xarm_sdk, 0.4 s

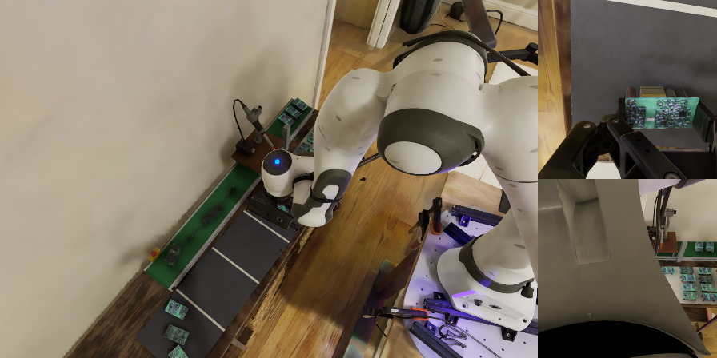R 517 12 40, 2 -17 -99, 100 5 1, 61. Camera 311 430 993, 27 -43 -86, -85 -53 0
arm.set_servo_cartesian([517.1, 11.6, 39.7, 179.5, 9.8, 92.6])
arm.set_gripper_position(594)

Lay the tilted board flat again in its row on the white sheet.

arm.set_servo_cartesian([515.9, -21.3, 83.1, 180.5, 9.9, 109.8])
arm.set_gripper_position(206)
